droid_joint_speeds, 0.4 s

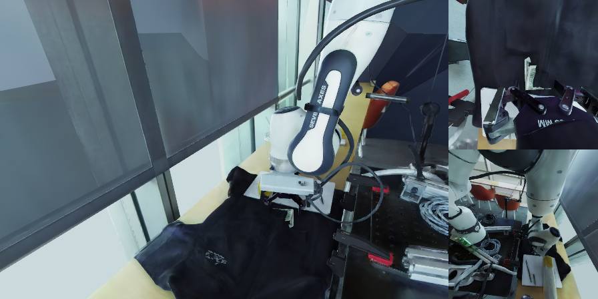R joints 2 46 0 -123 0 169 74, 521 23 19, -1 1 -100, 95 31 0, 89. Camera 318 568 515, 56 -72 -41, -81 -58 -9

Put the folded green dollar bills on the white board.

[-0.01, 0.01, 0.00, 0.00, -0.02, 0.00, 0.01, 0.00]
